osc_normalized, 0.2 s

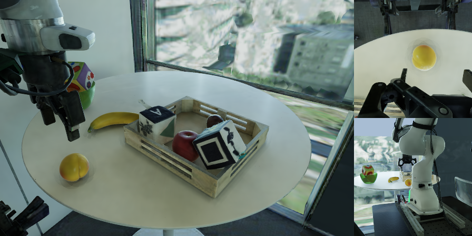R 345 -9 122, -1 1 -100, 4 100 1, 88. Camera 159 -417 382, 72 48 -50, 57 -82 3

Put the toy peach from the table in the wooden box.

[0.002, -0.005, -0.019, 0.000, 0.000, 0.000, -1.00]
